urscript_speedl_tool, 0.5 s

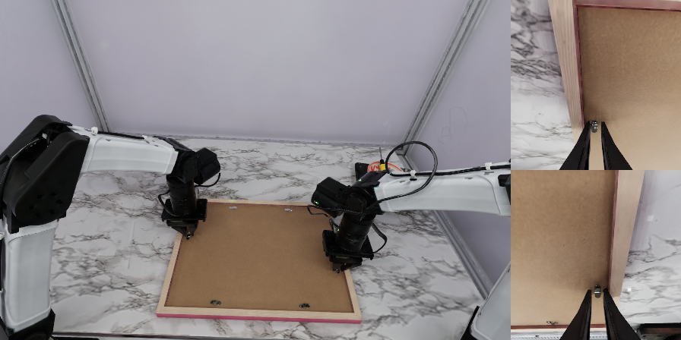R 227 610 367, -1 100 -4, 100 1 -6, 16. L -146 611 456, 0 100 -2, 100 0 3, 16. Camera 640, 3 65 76, 100 -4 0

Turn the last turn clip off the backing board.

speedl(in_tool([-0.008, -0.003, -0.025, 0.07, 0.39, 0.00]), a=5) # right
rq_move(214) # right
speedl(in_tool([-0.008, 0.002, -0.022, -0.04, 0.40, 0.03]), a=5) # left
rq_move(214) # left
